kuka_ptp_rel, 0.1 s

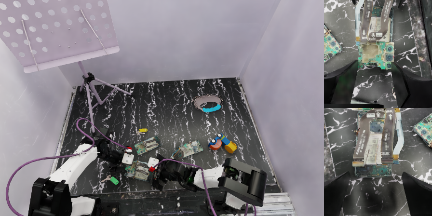R joints 63 92 25 39 -9 -6, 153 42 34, 27 84 -47, 96 -29 3, 90. L joints -14 79 48 -57 45 89, 186 160 83, -16 -69 -71, -97 24 -2, 60. Camera -93 -18 974, 56 0 -83, -4 -100 -3

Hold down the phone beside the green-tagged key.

R: PTP_REL {A1 0.05, A2 -0.08, A3 0.06, A4 -0.27, A5 0.06, A6 0.03}
R: GRIP(89.9)
L: PTP_REL {A1 0.09, A2 0.13, A3 -0.26, A4 0.32, A5 0.05, A6 0.08}
L: GRIP(54.6)
